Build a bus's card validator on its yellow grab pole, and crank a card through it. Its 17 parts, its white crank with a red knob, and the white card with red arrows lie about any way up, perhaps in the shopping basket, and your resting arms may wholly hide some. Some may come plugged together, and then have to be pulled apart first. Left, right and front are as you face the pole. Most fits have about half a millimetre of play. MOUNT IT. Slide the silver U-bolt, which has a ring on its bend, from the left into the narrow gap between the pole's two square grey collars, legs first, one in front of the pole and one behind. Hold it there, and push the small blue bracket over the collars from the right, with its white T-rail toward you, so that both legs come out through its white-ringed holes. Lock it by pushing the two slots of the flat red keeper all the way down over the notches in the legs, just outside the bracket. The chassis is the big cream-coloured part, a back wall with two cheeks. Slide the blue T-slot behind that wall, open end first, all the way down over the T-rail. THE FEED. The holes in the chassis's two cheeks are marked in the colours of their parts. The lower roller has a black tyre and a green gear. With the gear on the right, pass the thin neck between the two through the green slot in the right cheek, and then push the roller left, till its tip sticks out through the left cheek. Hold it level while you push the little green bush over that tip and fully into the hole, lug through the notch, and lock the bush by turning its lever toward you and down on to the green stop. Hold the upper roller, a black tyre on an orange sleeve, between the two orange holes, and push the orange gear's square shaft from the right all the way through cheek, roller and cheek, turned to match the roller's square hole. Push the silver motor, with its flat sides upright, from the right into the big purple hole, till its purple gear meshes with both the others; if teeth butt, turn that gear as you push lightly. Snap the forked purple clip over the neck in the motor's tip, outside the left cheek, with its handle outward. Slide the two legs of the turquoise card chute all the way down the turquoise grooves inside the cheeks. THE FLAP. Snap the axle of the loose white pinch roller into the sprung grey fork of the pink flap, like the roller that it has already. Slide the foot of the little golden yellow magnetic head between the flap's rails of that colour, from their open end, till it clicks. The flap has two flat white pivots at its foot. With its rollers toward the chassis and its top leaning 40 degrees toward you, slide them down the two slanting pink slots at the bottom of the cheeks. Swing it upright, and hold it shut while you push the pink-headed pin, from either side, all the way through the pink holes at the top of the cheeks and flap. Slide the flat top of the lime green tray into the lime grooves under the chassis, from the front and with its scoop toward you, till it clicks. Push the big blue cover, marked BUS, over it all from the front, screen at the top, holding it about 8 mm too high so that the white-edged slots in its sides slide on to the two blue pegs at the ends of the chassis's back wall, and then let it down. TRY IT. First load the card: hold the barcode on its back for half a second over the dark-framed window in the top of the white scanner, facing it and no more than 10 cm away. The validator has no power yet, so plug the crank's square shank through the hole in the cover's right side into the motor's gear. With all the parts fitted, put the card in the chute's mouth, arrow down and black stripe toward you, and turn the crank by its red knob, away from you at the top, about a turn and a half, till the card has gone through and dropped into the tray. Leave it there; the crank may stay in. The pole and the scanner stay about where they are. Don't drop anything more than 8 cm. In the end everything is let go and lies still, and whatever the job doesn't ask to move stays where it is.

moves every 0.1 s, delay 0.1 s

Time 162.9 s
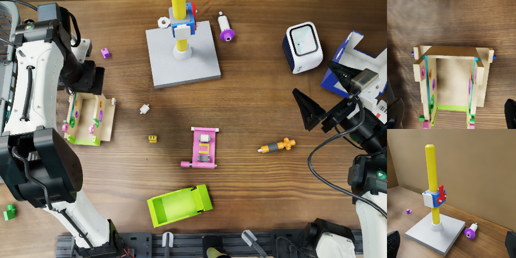C573 R556646322439502579579499561094 L427696336493600505600507493087

L496513507498499495500
L497511506499499495500
L496512506499499495500
L497513507499499496500
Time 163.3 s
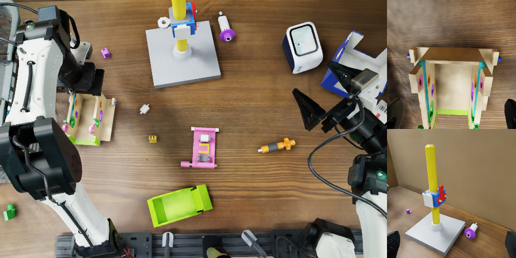C573 R556646322439502579579499561094 L426699337495600503600505493087

L497514506499498496500
L498514506499498496500
L497514505498498496500
L497514503498498496500
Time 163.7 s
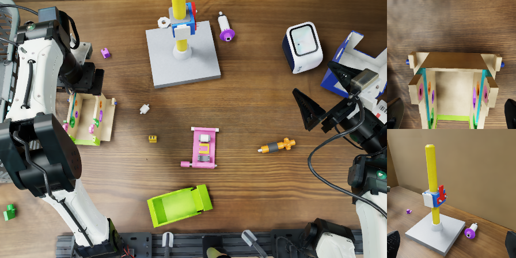C573 R556646322439502579579499561094 L425702338496600502600505493087

L498511503498499496500
L498507503499499496500
L499507503499499496500
L499507503499498496500
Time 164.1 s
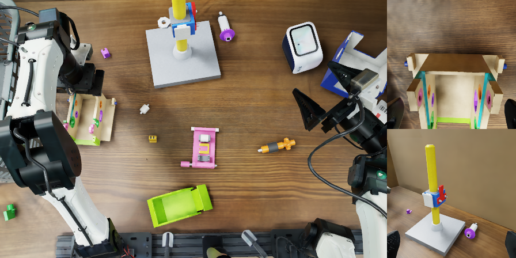C573 R556646322439502579579499561094 L425703338496600502600504493087

L499507502499498497500
L499504503499499497500
L500500503
L500498502
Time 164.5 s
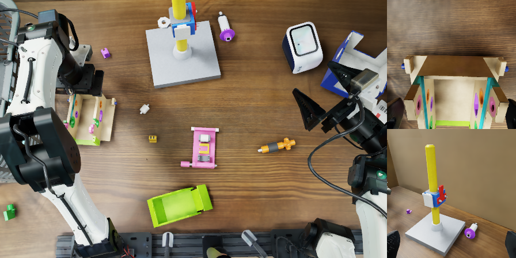C573 R556646322439502579579499561094 L425705339499600501600501494087

hold
hold
hold
hold
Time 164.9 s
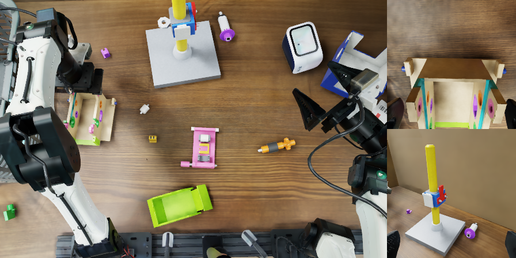C573 R556646322439502579579499561094 L425704339500600501600501494087

hold
L502500500
L504500500500502500500
L504500500
L504500500
L504500500
L504500500
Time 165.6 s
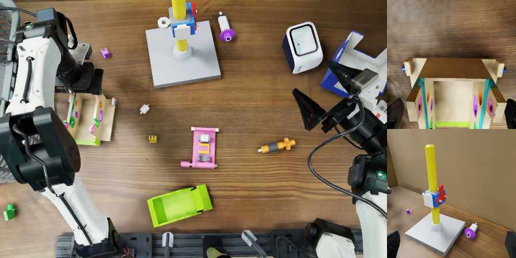C573 R556646322439502579579499561094 L425704339500600501600501493087

L504500500
L504500500
L503500500
L502500499
L502500499
L502500500
L502500499
L502500499
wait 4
L500504499
L500507499
L500510499
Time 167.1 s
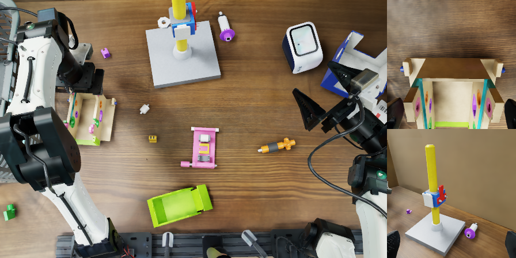C573 R556646322439502579579499561094 L425705338500600500600500493087

L500511501
L500511501
L500512500
L500513500
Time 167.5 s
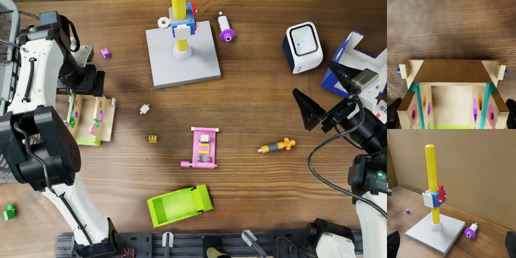C573 R556646322439502579579499561094 L425707339500600501600500493087

L500514500
L500514500
L500515500
L500516500
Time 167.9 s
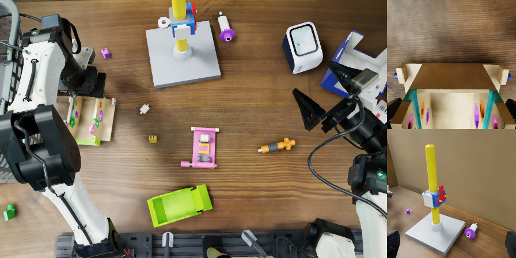C573 R556646322439502579579499561094 L425710339499600502600501493087

L500517499
L500518499
L500518499
L500517499
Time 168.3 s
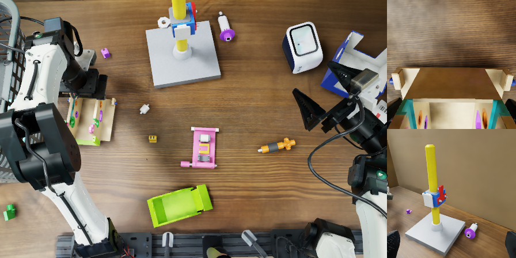C573 R556646322439502579579499561094 L425713339499600502600501493087

L500517499
L500514499
L500514499
L500515499
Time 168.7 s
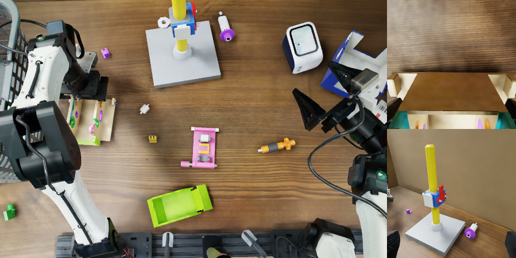C573 R556646322439502579579499561094 L426715339499600502600501493087

L500514499
L500512498
L500509499
L499508499
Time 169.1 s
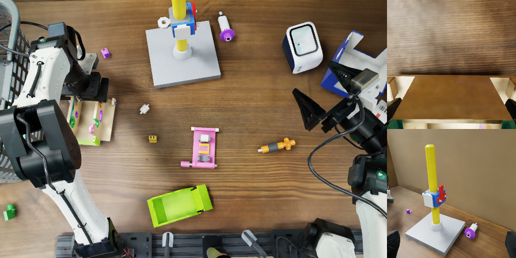C573 R556646322439502579579499561094 L426717339500600502600501493087

L499508500
L499508499
L500507499
L500504499
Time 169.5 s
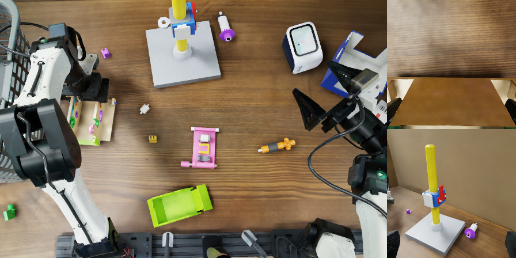C573 R556646322439502579579499561094 L426718339500600501600500493087

hold
hold
hold
L499500500500500500460
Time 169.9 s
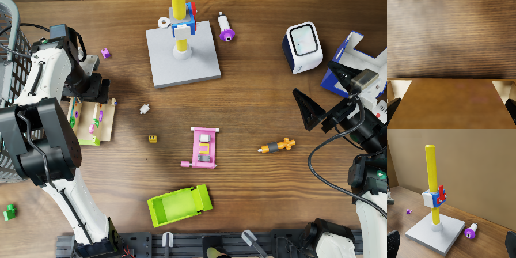C573 R556646322439502579579499561094 L426719339500600501600500493087

L499500500500500500460
L500500500500500500460
L500500500500500500460
L499500500499500500460
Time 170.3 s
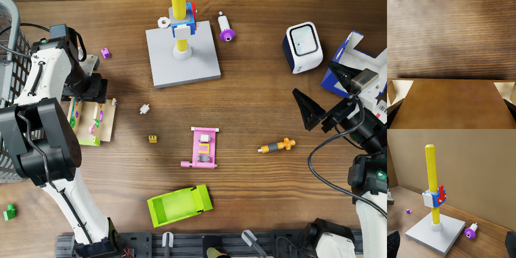C573 R556646322439502579579499561094 L426719339500600501600500493076

hold
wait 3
L500492501
L500485501
L494470506504499504490
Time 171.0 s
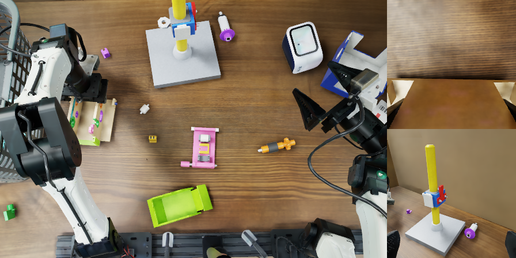C573 R556646322439502579579499561094 L426719337500600498600499493076

L488455515508499507490
L487436518514500512490
L487422517518500515490
L494410511522501517490
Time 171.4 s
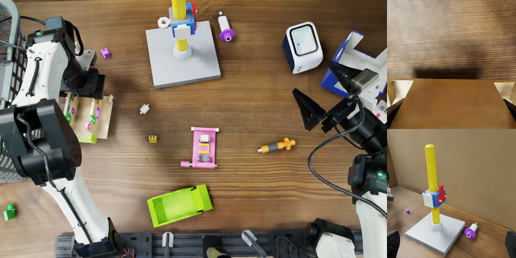C573 R556646322439502579579499561094 L424710340496600501600504492076

L496423510520500513490
L499422505521500513490
L504426496521499513490
L511420489524500514490
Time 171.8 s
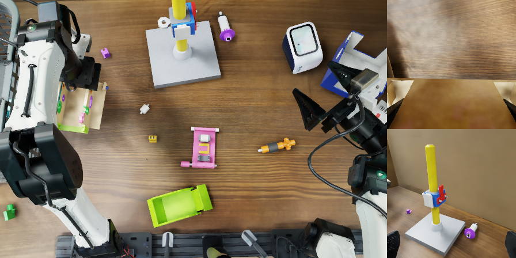C573 R556646322439502579579499561094 L425692342486597518598516490076

L516420481527500513490
L517426476528500511490
L516439471527499509490
L517448469526499508490
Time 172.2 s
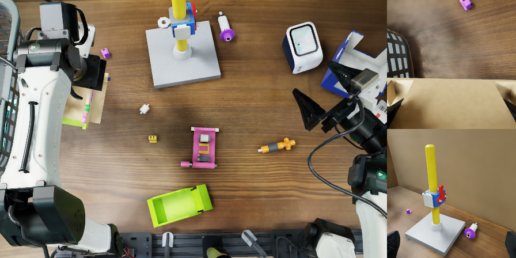C573 R556646322439502579579499561094 L434671337478587544595528491076

L517455471526499507490
L516458474526499506490
L515461481526499505490
L516464487526499504490
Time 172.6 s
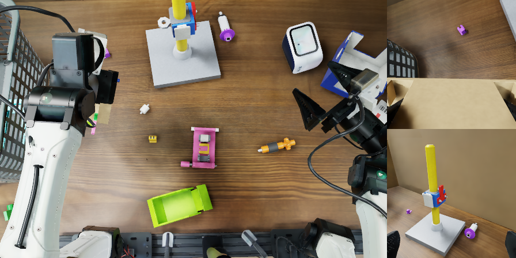C573 R556646322439502579579499561094 L443661331478572566593535494076

L519465495526499504490
L521466500526499504490
L522467507524498503490
L521470510521497503490
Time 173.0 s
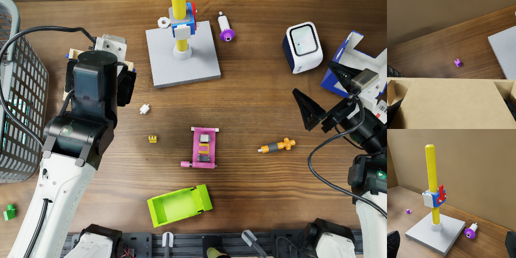C573 R556646322439502579579499561094 L454653334481552583592539497076

L519472511518496503490
L520479513515495503490
L521484515513495503490
L523483516513495502490
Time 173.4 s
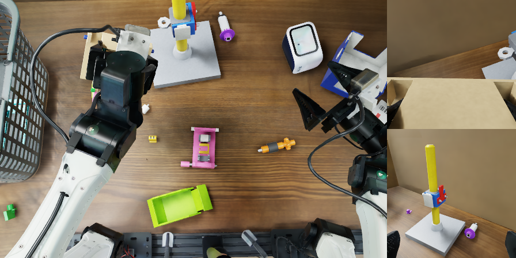C573 R556646322439502579579499561094 L465647341482537591591540502076

L511484508510495502490
L512482508510495501490
L517477511513495500490
L527477515514496499490
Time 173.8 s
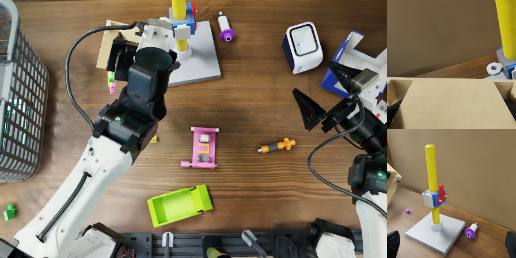C573 R556646322439502579579499561094 L473648346481530593591542505076

L517478509510496499490
L516475508511495497490
L519470509515494494490
L529471513517495492490
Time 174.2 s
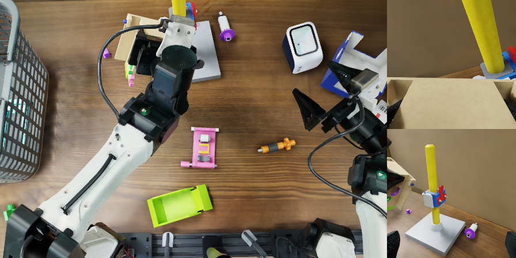C573 R556646322439502579579499561094 L483649351482524595591541507076

L531480513516495489490
L528484513516495486490
L518482509514495486490
L507480508514495483490
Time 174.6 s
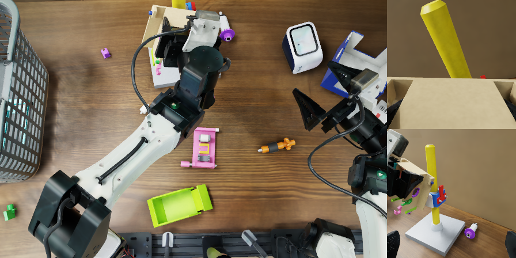C573 R556646322439502579579499561094 L496652357483514598594533511076

L500477510515495479490
L492475512516496475490
L486479511514497476490
L484479509511498480490
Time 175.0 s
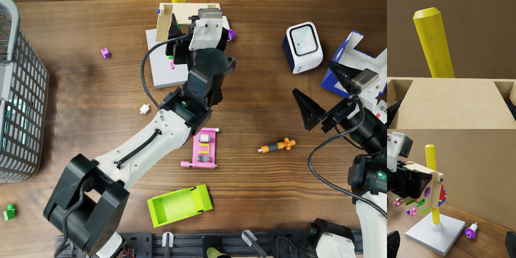C573 R556646322439502579579499561094 L497650361483504598598514517076

L486486504508498486490
L493493500505500491490
L496498498504500493490
L495501498503500495490
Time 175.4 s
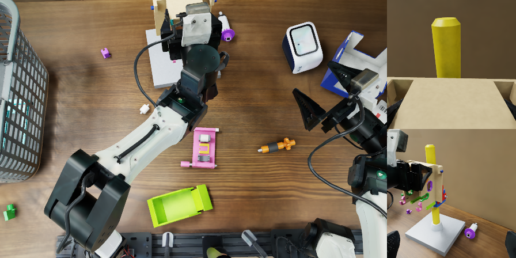C573 R556646322439502579579499561094 L495649363482501598598504518076

L495501498503499496490
L494500498503499496490
L494497498503499496490
L494494497503499496490
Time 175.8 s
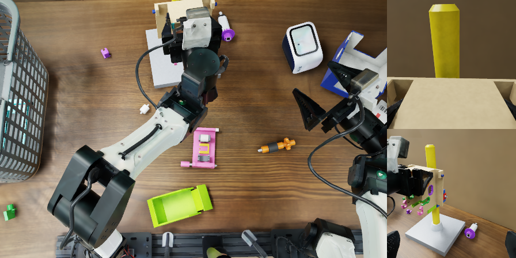C573 R556646322439502579579499561094 L495652363482502598598504518076

L494491497503499496490
L493490497503499496490
L493490497503499496490
L494490497503499496490
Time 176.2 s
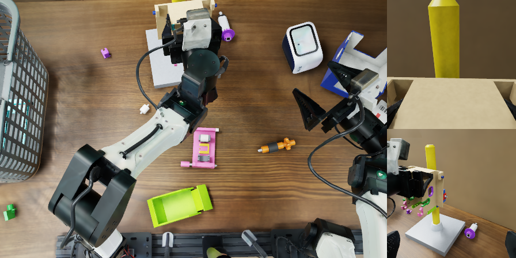C573 R556646322439502579579499561094 L495653363482502598598504518076

L494489497503499496490
L494489498503499497490
L495489498502500498490
L496489498
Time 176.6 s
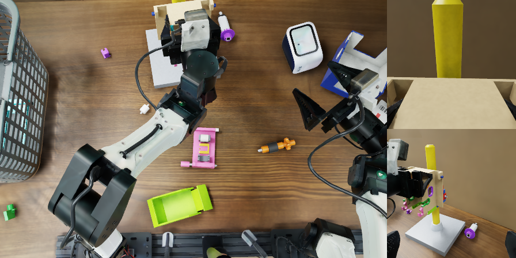C573 R556646322439502579579499561094 L494653363482501598598502518076

L497489498
L498491498
L499496499
hold
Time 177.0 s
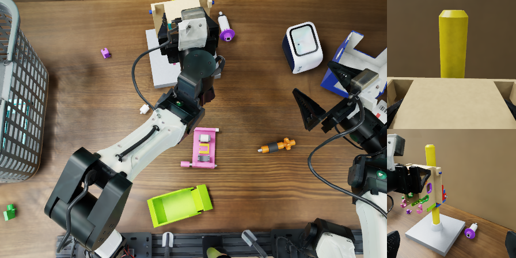C573 R556646322439502579579499561094 L493650362481499598598500519076

L501501500
L501502500
hold
hold
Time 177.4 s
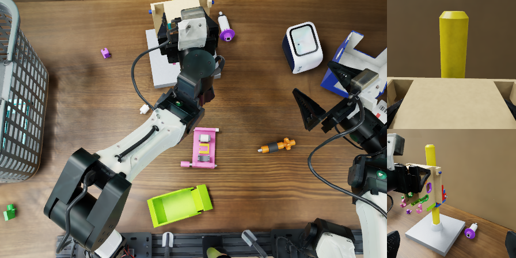C573 R556646322439502579579499561094 L493650362482500598598500518076

hold
L501503500
L502506500500500499490
L502509499
L503511499
L503511500
L503511500
L503512501
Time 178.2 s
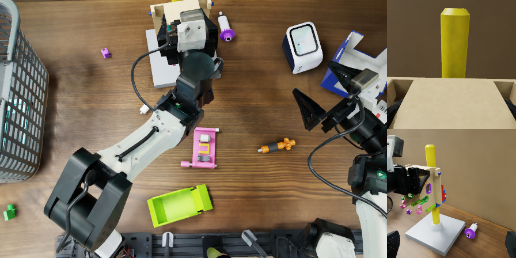C573 R556646322439502579579499561094 L493651362482499598598499518076

L504513501
L504514501
L504515502
L504516502
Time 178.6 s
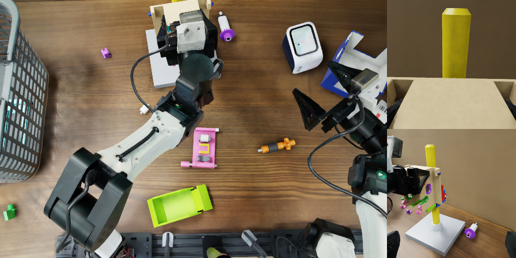C573 R556646322439502579579499561094 L493651361482499598598499518076

L504517502
L504519502
L505520502
L505520503
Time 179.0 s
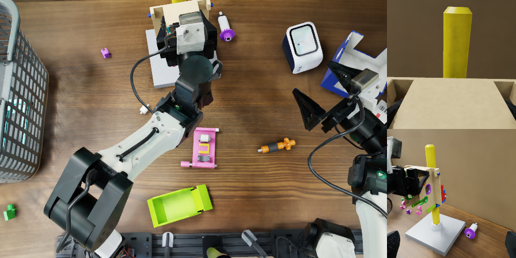C573 R556646322439502579579499561094 L492652361482498598598498518076

L505521503
L505521503
L505520503497500501490
L505519503
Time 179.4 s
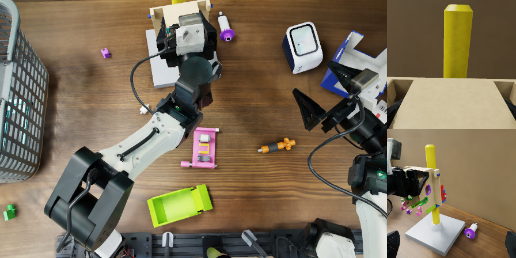C573 R556646322439502579579499561094 L492652361482498598598498518076

L505518504
L505516503
L503509501
L501502500
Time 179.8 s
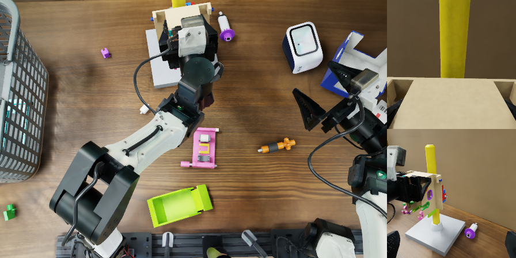C573 R556646322439502579579499561094 L493656362481500598598499519076

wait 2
L501503499
L501504499
L501505499
L501506499500500500490
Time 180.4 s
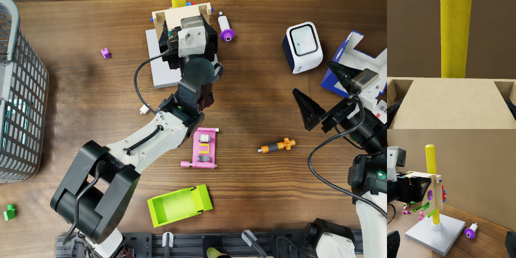C573 R556646322439502579579499561094 L493657362481500598598499519076

L501507499
L502507499
L502507499
L501507499
